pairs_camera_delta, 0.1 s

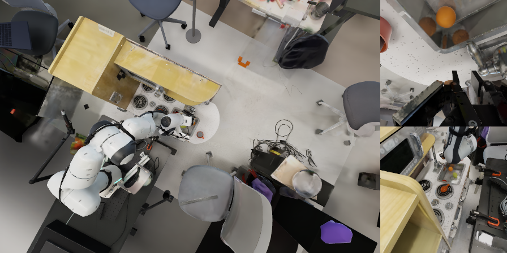R 21 -79 1195, 48 -14 87, -51 -85 14, 25. Camera 1275, 0 -8 -100

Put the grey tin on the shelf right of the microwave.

position x=-7 y=+43 z=-22 rotation rx=+1.3 ry=+1.8 rz=+13.8 grip=+10
